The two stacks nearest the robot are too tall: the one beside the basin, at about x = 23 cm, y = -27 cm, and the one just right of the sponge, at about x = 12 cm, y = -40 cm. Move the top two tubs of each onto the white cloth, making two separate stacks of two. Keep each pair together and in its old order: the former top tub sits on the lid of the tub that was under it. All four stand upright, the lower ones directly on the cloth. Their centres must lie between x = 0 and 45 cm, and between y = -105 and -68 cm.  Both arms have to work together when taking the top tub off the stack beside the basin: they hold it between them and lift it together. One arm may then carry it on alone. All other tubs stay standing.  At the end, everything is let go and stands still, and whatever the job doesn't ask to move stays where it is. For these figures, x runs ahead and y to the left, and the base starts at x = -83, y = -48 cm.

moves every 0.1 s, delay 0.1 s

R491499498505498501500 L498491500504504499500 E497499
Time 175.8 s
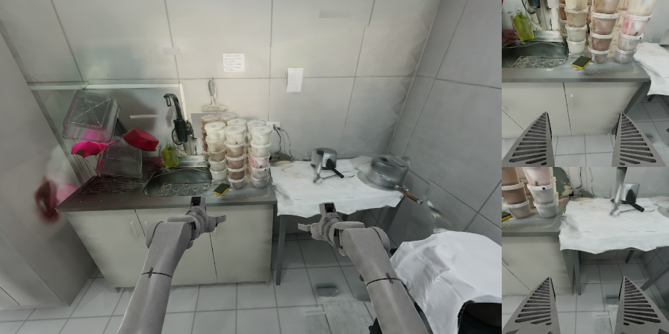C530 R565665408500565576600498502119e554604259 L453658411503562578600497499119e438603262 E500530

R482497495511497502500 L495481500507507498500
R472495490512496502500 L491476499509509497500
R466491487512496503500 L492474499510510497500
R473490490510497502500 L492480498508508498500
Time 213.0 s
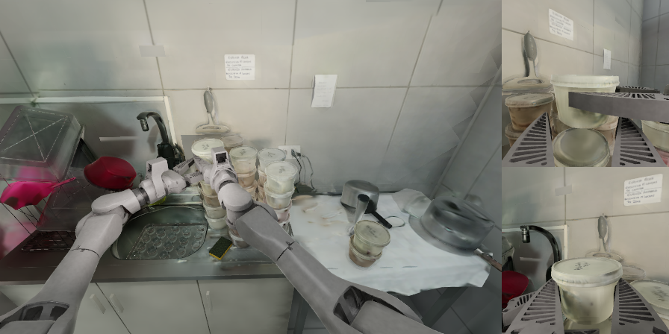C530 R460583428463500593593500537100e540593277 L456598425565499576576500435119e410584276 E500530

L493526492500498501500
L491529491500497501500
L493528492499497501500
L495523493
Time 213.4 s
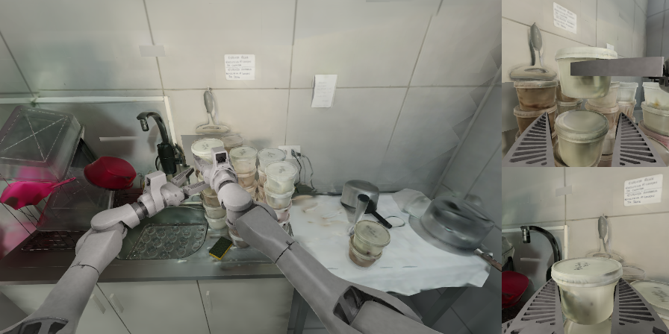C530 R460583428462500593593500538100e540593277 L454607422562499578578499438119e411587273 E500530

L495520494500498501500
L496518495
L496516496500498501500
L497512496
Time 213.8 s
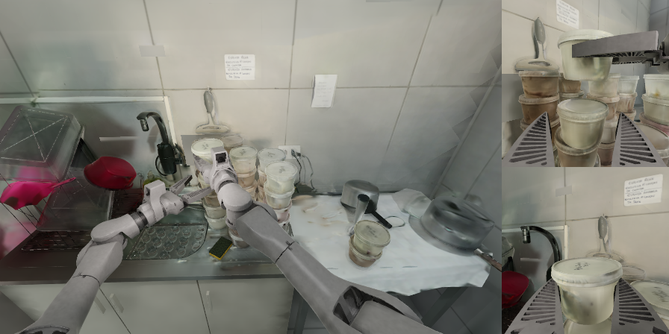C530 R460583428462500593593500538100e540593277 L452613420561499580580499439119e412588272 E500530

L498509497
L499508498
L499508498
L499507498
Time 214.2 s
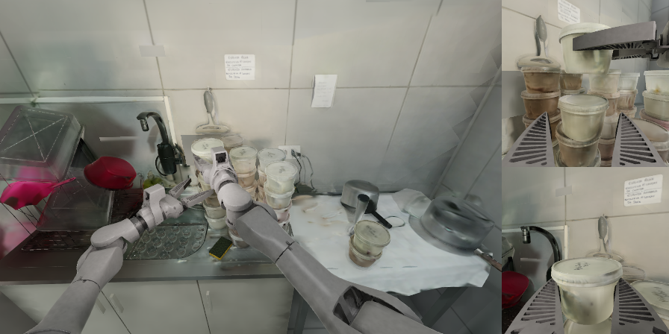C530 R460583428462500593593500538100e540593277 L451616419560499580580499440119e413588272 E500530

L499506499500499501500
L499505499
L499506498
L499505499
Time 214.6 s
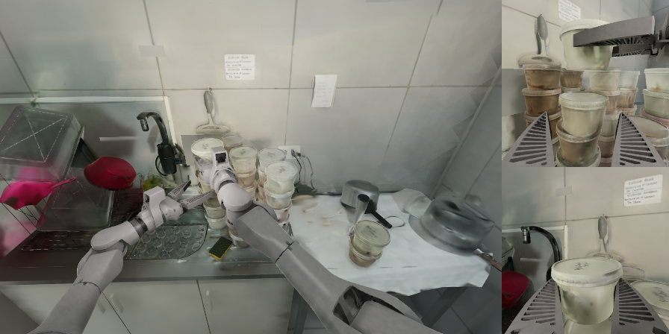C530 R460583428462500593593500538100e540593277 L450617418559499580580499441119e413589271 E500530

L500504499
L501503500
L501502500
hold
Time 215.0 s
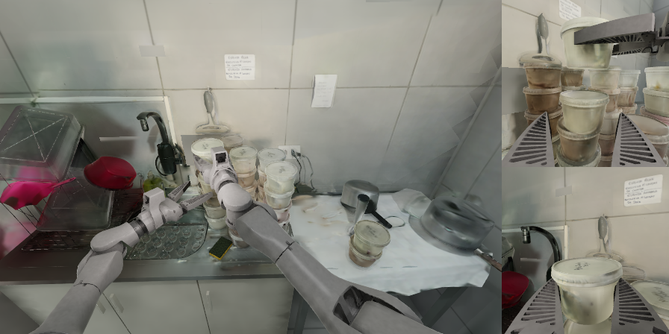C530 R460583428462500593593500538100e540593277 L450618418559499581581499441119e413589271 E500530

hold
hold
hold
hold
